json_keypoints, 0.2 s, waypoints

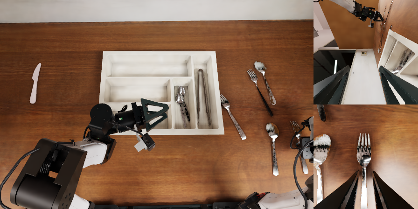R 219 -484 14, 35 1 -94, 3 -100 0, 31. L 288 2 176, 23 -97 0, 0 0 -100, 68. Camera 30 35 886, 37 -2 -93, -2 -100 1
{"right": {"points": [177.3, -485.5, 126.9, 218.3, -458.4, 14.6, 220.1, -509.3, 14.4]}, "left": {"points": [259.8, 118.8, 176.7, 287.8, 2.1, 132.6, 287.5, 1.9, 220.4]}}

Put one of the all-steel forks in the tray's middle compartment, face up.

{"right": {"points": [175.3, -480.2, 122.5, 214.4, -451.8, 9.6, 216.7, -503.7, 9.3]}, "left": {"points": [255.4, 118.1, 170.9, 278.2, 0.7, 125.3, 279.6, 0.2, 214.4]}}
